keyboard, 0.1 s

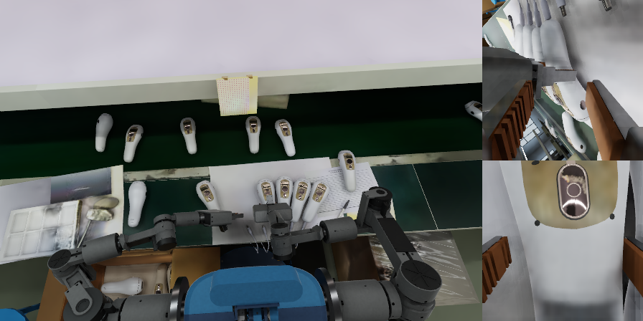R 89 1084 345, -4 85 52, 100 0 7, 61. L -35 1025 286, 83 53 20, -56 77 29, 30. Camera 1124, -2 89 46, 100 2 0

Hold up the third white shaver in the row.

R> f1 w1 x1
